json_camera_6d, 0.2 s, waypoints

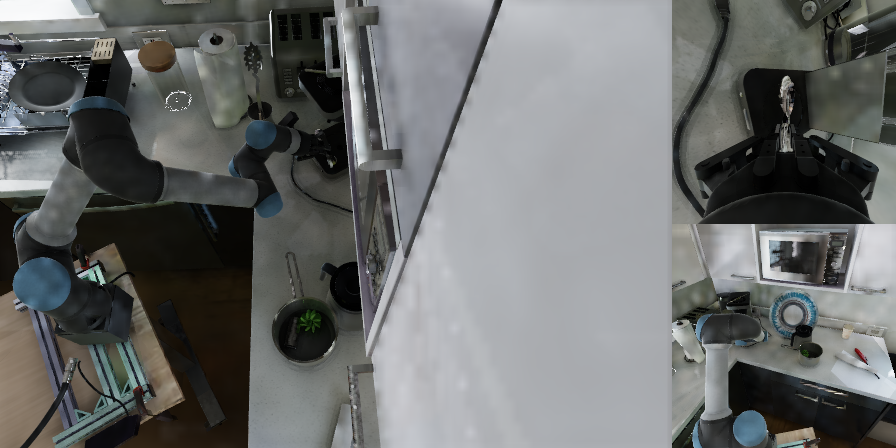R -39 -239 1406, 59 0 81, 68 -54 -49, 13. Camera 1238, 0 -46 -89
{"arm": {"position": [-0.039, -0.239, 1.406], "rotation": [-0.437, -0.840, 0.320, 0.681, -0.542, -0.493], "gripper": 0.013}}

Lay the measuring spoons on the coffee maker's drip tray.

{"arm": {"position": [-0.014, -0.251, 1.441], "rotation": [-0.445, -0.839, 0.313, 0.635, -0.542, -0.550], "gripper": 0.000}}
